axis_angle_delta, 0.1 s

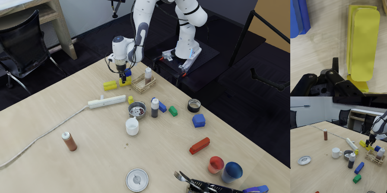R 517 -131 59, 2 1 -100, 33 94 2, 66. Camera 1091 795 1122, -42 -49 -76, -76 65 0

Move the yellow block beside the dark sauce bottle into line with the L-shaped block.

position: 2.5 -1.0 4.3; rotation: -0.39 0.77 -0.50 1.2; gripper: 6.6
